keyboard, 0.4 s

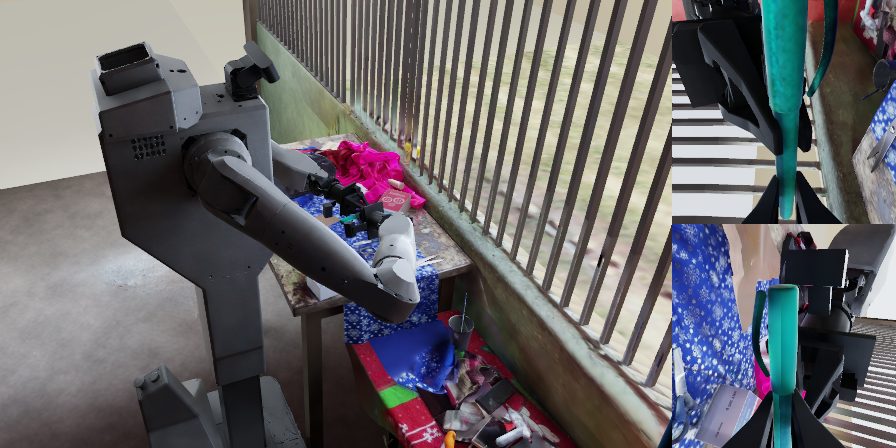R 73 1080 1624, -50 33 80, -16 -94 29, 10. L 99 1082 1656, 71 3 -71, -2 100 3, 10. Camera 1437, 0 56 83, 100 0 0

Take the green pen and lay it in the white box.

R> a2 r1 x10 L> f2 w1 z22
